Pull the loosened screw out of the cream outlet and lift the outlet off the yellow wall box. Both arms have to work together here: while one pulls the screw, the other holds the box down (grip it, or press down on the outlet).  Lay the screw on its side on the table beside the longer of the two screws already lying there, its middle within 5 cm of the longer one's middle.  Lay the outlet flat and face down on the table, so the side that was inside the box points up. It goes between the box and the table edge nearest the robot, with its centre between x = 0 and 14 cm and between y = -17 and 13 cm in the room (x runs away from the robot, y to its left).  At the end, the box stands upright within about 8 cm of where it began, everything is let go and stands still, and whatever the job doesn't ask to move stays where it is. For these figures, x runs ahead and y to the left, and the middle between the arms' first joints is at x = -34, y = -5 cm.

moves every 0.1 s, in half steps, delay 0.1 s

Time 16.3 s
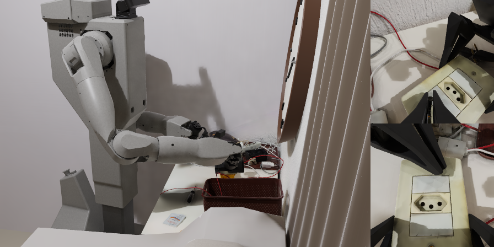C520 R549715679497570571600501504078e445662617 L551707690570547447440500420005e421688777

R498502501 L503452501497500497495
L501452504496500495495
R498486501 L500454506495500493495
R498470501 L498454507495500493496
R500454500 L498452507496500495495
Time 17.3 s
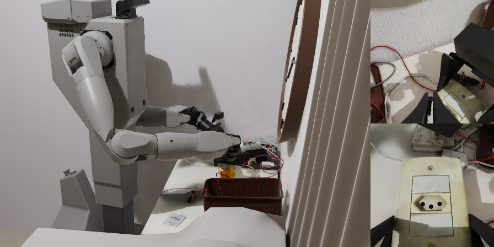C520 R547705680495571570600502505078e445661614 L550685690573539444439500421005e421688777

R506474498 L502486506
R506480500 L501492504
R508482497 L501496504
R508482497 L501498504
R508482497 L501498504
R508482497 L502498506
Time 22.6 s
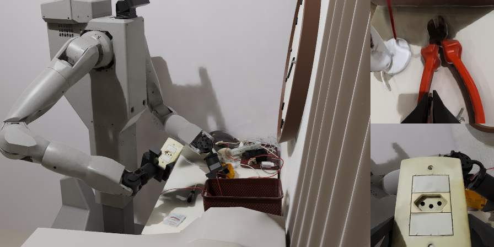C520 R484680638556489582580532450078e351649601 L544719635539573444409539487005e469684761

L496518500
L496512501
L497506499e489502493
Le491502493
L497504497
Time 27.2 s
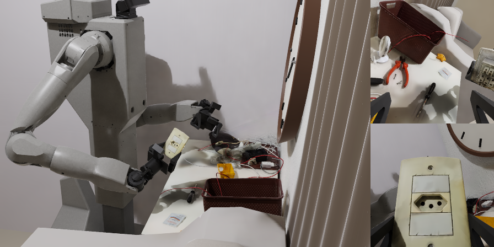C520 R492673653564460566577540450078e352664619 L525669684502513401413452493089e426689776

R526472535524512491490e513544570 L488492507481508507500e497500516
R530470542530514489490 L481480507473512508500e498500518
R525476533523510492490 L486490507483508506500
R524476542524508491490 L485494506483508506500
R530472542529514492490 L478482504471514508500
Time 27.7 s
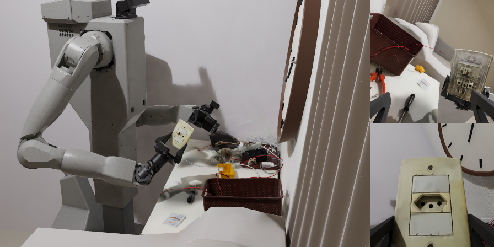C520 R497668663565444551576544452078e356675636 L521666686493495400416447508089e425689777

R527476528523512492490 L486486503479510506500e503500508
R521478539523508492490 L490492502482506504500e504500511
R522478532523510492490 L487488505481510505500
R526476529523512494490 L484488504479512506500
R517484524514506497490 L493498498491506503500
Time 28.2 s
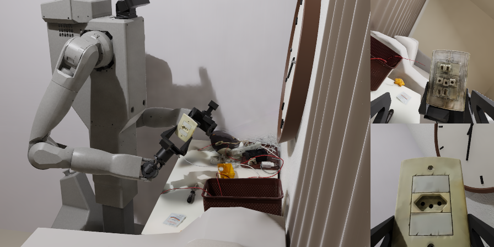C520 R503663671566431531574549453078e360681651 L517662687485474405420446527089e424689777

R513488517511504496490e512512545 L491492499489504504500
R512490510511504496490e514510544 L490488502486506503500
R514488514511506496490 L489488500484506504500e505500507
R511490517509504497490 L493494498489506504500e507500512
R509492514509504497490 L494498502492506503500
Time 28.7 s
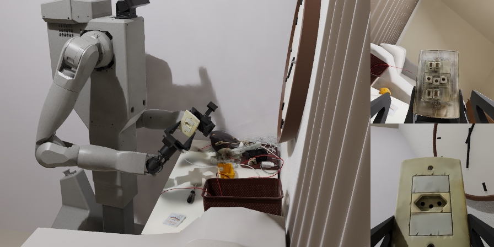C520 R505660676564427523574551455078e363683661 L514659687481462409424447538089e424689776

R509494507508504497490 L497498503494502500500
R507494508508502497490 L496492501492502501500
R508494510506502498490 L494492502490506502500
R508494510506502498490 L496494501491504503500
R506496504
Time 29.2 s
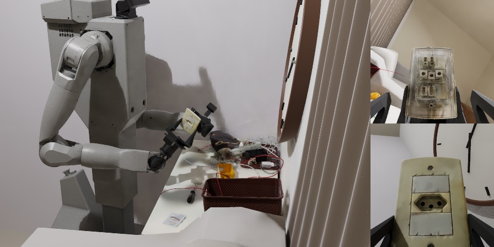C520 R507659678563424517574552456078e365684666 L513659688478456413426449544089e424689777

L499496498e504500505
Le505500509
hold
hold
hold
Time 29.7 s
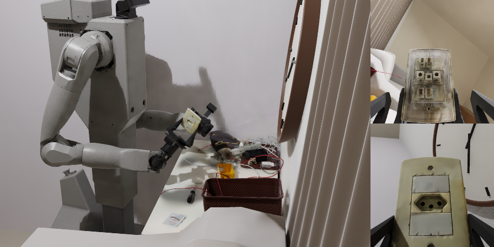C520 R507659678563424516574552456078e365684667 L512658688479455413426449545089e424689777

hold
L499496492499500498471
L498494484499500498471
L496488472500502500483
L495486468
L493486470
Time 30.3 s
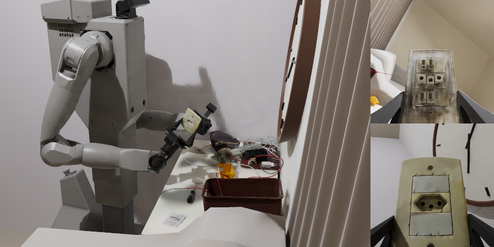C520 R507659678563424516574552456078e365684667 L512657684478455413426449545058e425689775

L494488479
L496488482e507500502
L496488482e508500505
L494488485
L499492492
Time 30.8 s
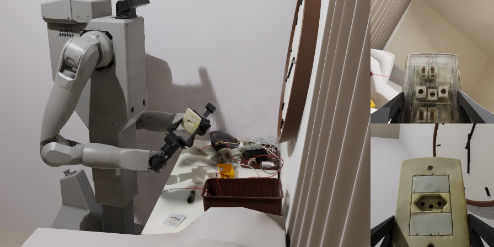C520 R507659678563424516574552456078e365684667 L511655679478455413427449545058e426689773

L499492492
L498492488
L496490489
L495492493497500499475e507500506
L499496496497500499475e506500511
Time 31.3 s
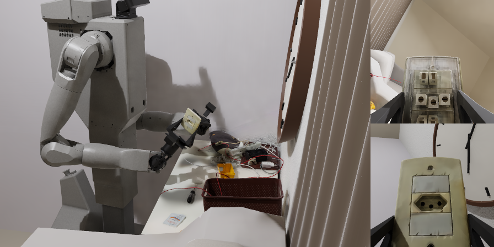C520 R508659678563424516573552456078e365684667 L510653677478455414426449545047e426689773

L500500500500500500486
L501498502500500500487
L500498500500502500487
L499500498500500500487
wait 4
R498500501500500500514
R500500500500500500513
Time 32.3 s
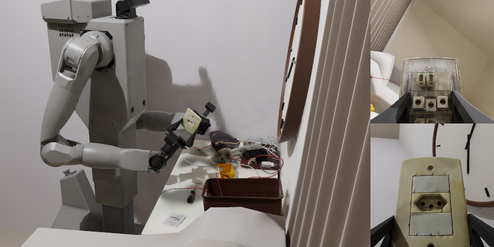C520 R508659678563424516574552456084e365684667 L510653677478455414426450545046e426689774

R500500500500500500511
hold
hold
hold
R488508490 L501504502502498499490
R477514477 L501508502506496498490
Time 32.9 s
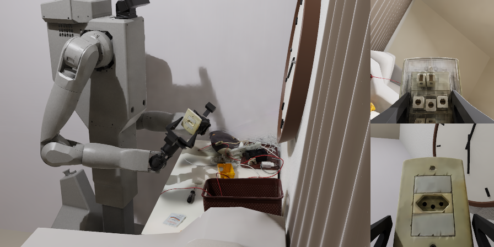C520 R507659678562424516574551457089e364684665 L511654677479455413426449544046e426689774

R465510457497496510500 L501516502511492494490
R461504440491494516500 L503522503512486491490
R464498449490494514500 L503518503511488494490
R476484453490490521500 L502524506514486493490
R483468453489486528500 L504532505519480489490
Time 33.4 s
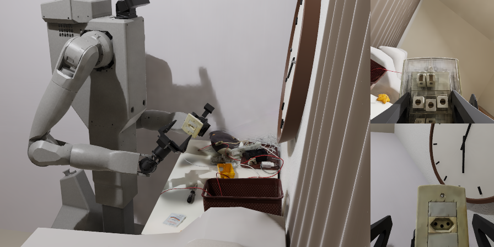C520 R501659666571433522569558457089e354679654 L511659676485465407420450532046e423689777

R482468468489488517500 L504524505514484491490
R484474457486488520500 L502530506516482490490
R485472459487484528500 L504538505520476486490
R481468465489486521500e466458436 L505540507524474485490
R486478469490492514500e477470455 L501546508526476488490e465492528
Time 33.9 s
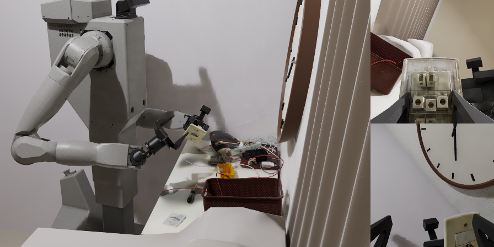C520 R497649655578450537563566458089e347671639 L513668677501484401411456506046e417687781

R495494491496496508500 L505548507527476488490
R495504504 L502546506529478487490
L502546506529480487490
L502544506530482489490
L502548506531484491490
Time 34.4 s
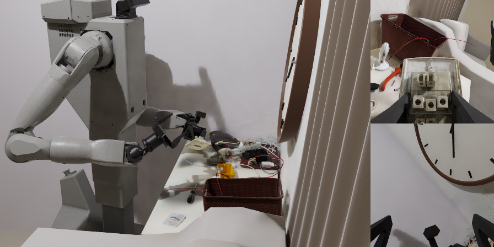C520 R496649654579453539561567458089e344668634 L516682679522510403408468476046e410686786

L502550506533484492490
L502550506537488495490
L502548506537490497490
L507550508537490497490
L511546507535492498490
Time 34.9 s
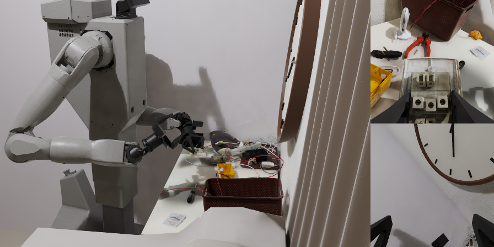C520 R496649654579453539561567458089e344668634 L517697681534541415411483457046e409685788

L508548504536492500490
L510552505538492499490
L508554504530494500490
L507550502521496499490
L508544504516496498490
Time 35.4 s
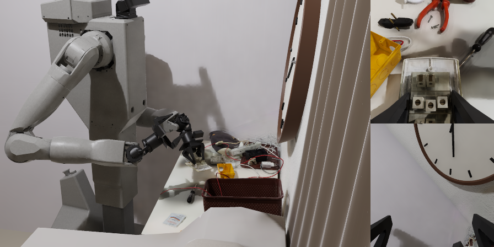C520 R496649654579453539561567458089e344668634 L518710682538562432414497449046e413686787

L505526502510498498490
L502520499
L504520499e491500486
L502520499e487500483
L499518498
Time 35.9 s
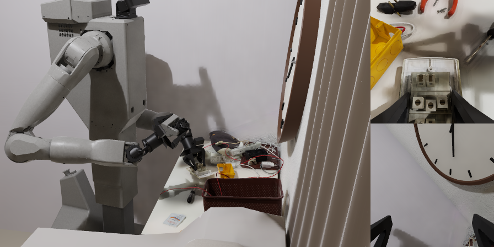C520 R496649654579453539561567458089e344668634 L519717683539566436415501448046e413686787

L497516499
L500512500
L502510499
L502512499
L502510499
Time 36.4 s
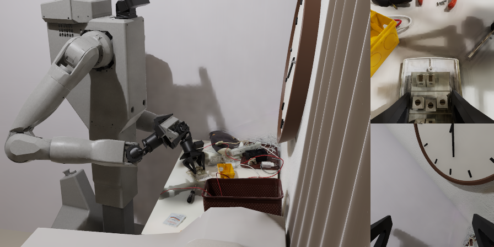C520 R496649654579453539561567458089e344668634 L519720682539565435414500449046e412686785

L503506501e491500486
Le491500486
hold
hold
hold
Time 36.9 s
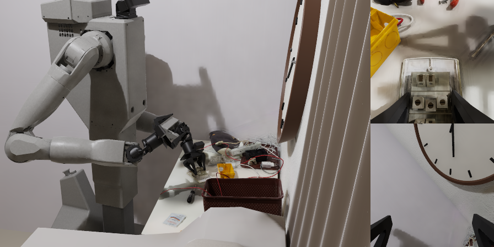C520 R496649654579453539561567458089e344668634 L519720683539565435415500448046e411686784

hold
L500500500502500499518
L500500500502500499518
L500502500501500502514
hold
hold
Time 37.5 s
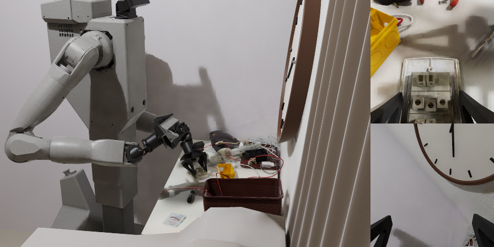C520 R496649654579453539561567458089e344668634 L519721683539566435415500448062e411686784

hold
hold
L499488503500500500529
L496478506500500500529
L495448508497500497516
L493422511492500495500
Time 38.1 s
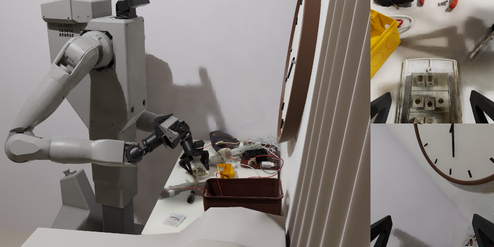C520 R496649654579453539561567458089e344668634 L519716683539565435415499448089e410686784

L499424503483500489500
L507436495477500485500
L504464492483500489500e476494487
L500480496490500495500e480496486
L500488496493500498500
